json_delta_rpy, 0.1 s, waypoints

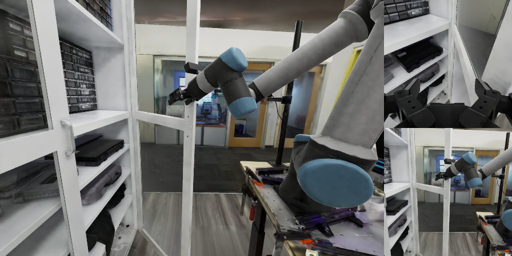R 468 -161 344, 64 -61 -47, -69 -73 0, 85. Camera 389 460 371, 3 -98 -21, -100 -4 4

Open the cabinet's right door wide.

{"arm": {"position": {"x": -25.2, "y": -24.1, "z": -2.0}, "rotation": {"roll": 0.0, "pitch": 0.0, "yaw": 1.9}}}
